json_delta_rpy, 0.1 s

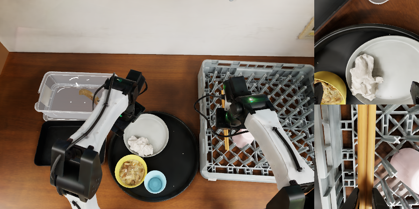R 341 -201 158, 21 -5 -98, -6 -100 4, 14. L 339 158 131, -3 10 -99, 81 -58 -8, 91. Camera 35 39 913, 44 1 -90, 2 -100 0

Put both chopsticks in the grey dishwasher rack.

{"right": {"position": {"x": 0.8, "y": -0.8, "z": -3.4}, "grip": 0.00}, "left": {"position": {"x": -4.3, "y": -4.6, "z": -1.2}, "rotation": {"roll": -0.3, "pitch": 0.3, "yaw": 0.2}, "grip": 0.98}}
